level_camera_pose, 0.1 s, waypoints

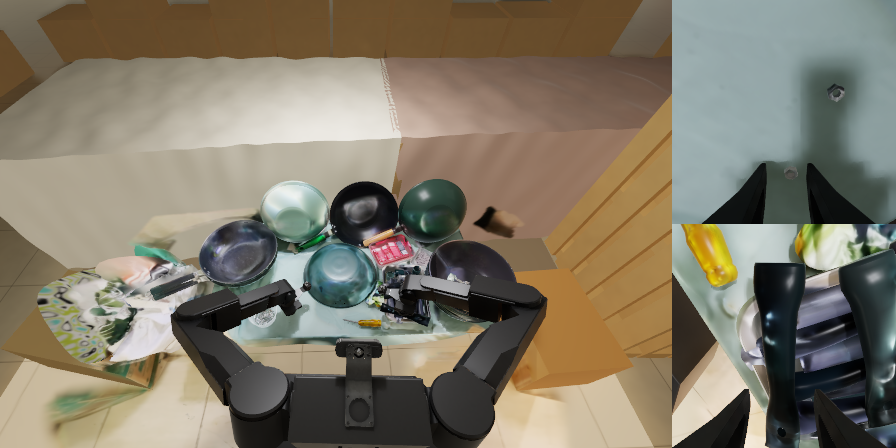R 244 1081 489, 0 100 0, 34 0 94, 42. L -190 1156 517, 1 100 1, 64 0 -77, 26. Camera 1171, -1 77 64, 100 1 0
R561770372500600500534500594042 L453789379501600501564500423026

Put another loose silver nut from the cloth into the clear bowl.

R561770372500600500535500594042 L452789379501600500564500423027
